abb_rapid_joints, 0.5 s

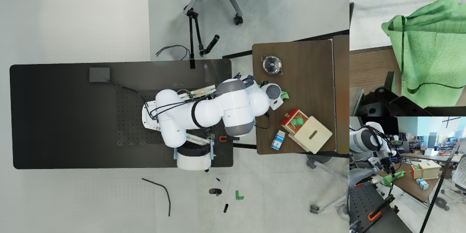R joints 13 34 -1 -134 -15 174 30, 496 125 39, 8 -1 -100, 5 100 0, 89. Camera 12 55 1991, 0 -3 -100, 100 2 0
MoveAbsJ [13.1,34.4,-1.0,-133.9,-14.8,173.6,30.0], vmax, fine, tool0;
g_MoveTo 88.8;

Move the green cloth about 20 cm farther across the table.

MoveAbsJ [15.1,35.7,-2.3,-134.9,-14.8,175.9,31.7], vmax, fine, tool0;
